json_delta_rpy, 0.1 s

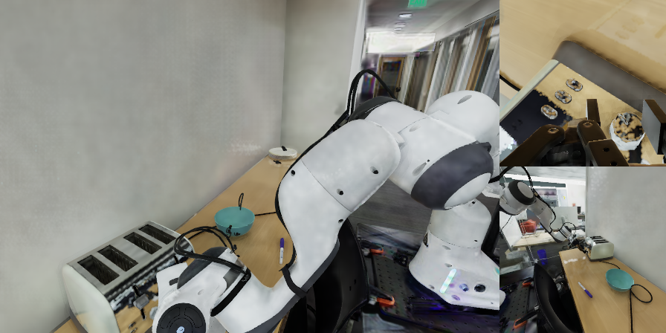R 652 282 62, 46 -61 -65, 17 78 -61, 37. Camera 317 685 621, 32 -88 -34, -94 -34 0

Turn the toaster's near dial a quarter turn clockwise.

{"arm": {"position": {"x": 0.6, "y": -0.2, "z": -0.1}}}
